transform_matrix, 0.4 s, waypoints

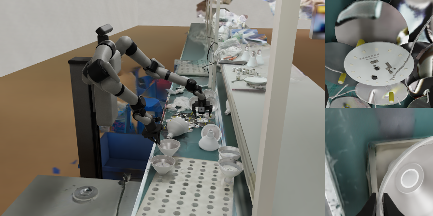R 307 -223 123, 35 12 -93, 93 -18 33, 6. L 545 349 66, 6 18 -98, -100 6 -5, 89. Camera 482 -1755 879, -9 93 -34, 100 10 0
right matrix: 0.129 0.927 0.352 0.307 0.977 -0.180 0.116 -0.223 0.170 0.329 -0.929 0.123; gripper: 0.006
left matrix: -0.046 -0.997 0.062 0.545 -0.982 0.057 0.182 0.349 -0.185 -0.053 -0.981 0.066; gripper: 0.089

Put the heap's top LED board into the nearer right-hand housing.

right matrix: 0.129 0.927 0.352 0.307 0.977 -0.180 0.115 -0.223 0.169 0.329 -0.929 0.123; gripper: 0.000
left matrix: -0.038 -0.997 0.061 0.548 -0.980 0.049 0.191 0.356 -0.193 -0.052 -0.980 0.030; gripper: 0.090
